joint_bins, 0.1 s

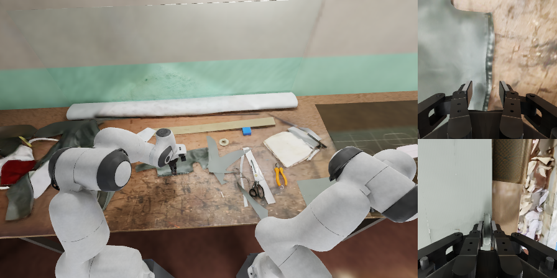R joints -55 28 -9 -121 7 148 -26, 255 -817 32, -1 0 -100, -100 -4 1, 10. L joints -5 21 -11 -130 8 150 12, 514 143 53, 0 0 -100, -98 -18 0, 38. Camera -125 -51 1063, 65 -1 -76, -5 -100 -2

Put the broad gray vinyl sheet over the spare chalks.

128 128 128 128 128 128 128 115 128 129 128 128 129 129 127 114
